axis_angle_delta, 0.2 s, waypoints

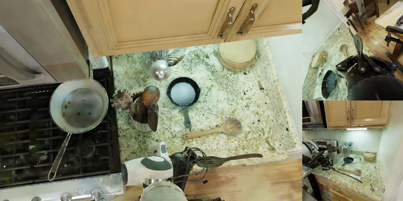R 327 -81 95, 13 -83 -54, -77 25 -59, 7. Camera 263 112 1104, 31 -1 -95, -5 -100 -1

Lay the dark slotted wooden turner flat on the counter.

position: 2.5 -1.3 -2.8; rotation: -0.71 0.65 0.25 7.7; gripper: 0.0
